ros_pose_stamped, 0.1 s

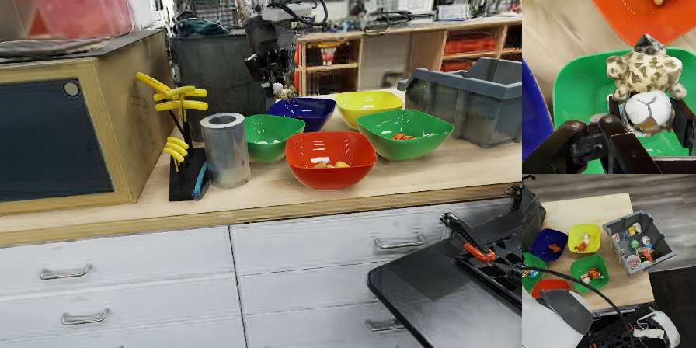R 627 222 189, -20 -11 -97, -43 90 -2, 42. Camera -100 578 397, 81 -33 -48, -41 -91 -8
pose: {position: {x: 0.6271, y: 0.2225, z: 0.1891}, orientation: {x: 0.220, y: -0.969, z: 0.033, w: 0.110}}
gripper: {position: 0.0424}

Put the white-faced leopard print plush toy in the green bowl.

pose: {position: {x: 0.6375, y: 0.2386, z: 0.1762}, orientation: {x: 0.224, y: -0.968, z: 0.027, w: 0.109}}
gripper: {position: 0.0029}
